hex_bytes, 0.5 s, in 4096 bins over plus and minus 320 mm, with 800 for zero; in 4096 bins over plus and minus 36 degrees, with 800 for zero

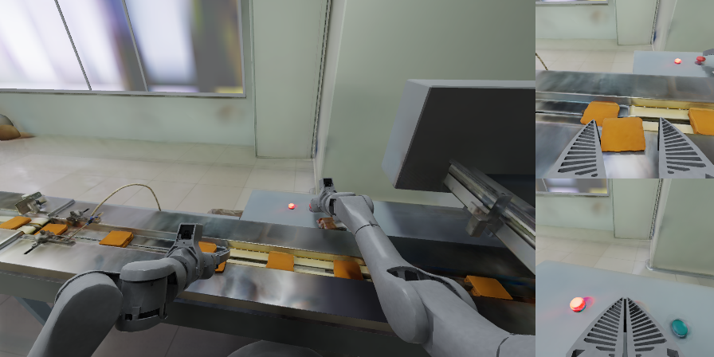R 211 583 794, -5 56 83, 100 -1 6, 0. L -175 524 453, 4 64 77, 100 0 -4, 98. Base. Camera 640, 0 50 86, 100 0 0

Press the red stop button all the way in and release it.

7D67FB819801803802FFF8008028008008008002DD800800800
